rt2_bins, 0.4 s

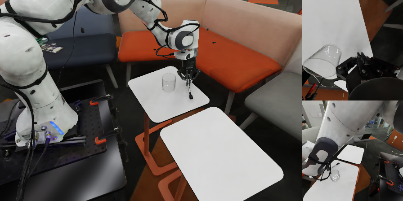R 667 160 34, -6 -21 -98, 95 -32 1, 10. Camera 221 -540 703, 21 68 -70, 94 -34 -5

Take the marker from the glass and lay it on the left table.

0 128 128 129 128 128 128 254
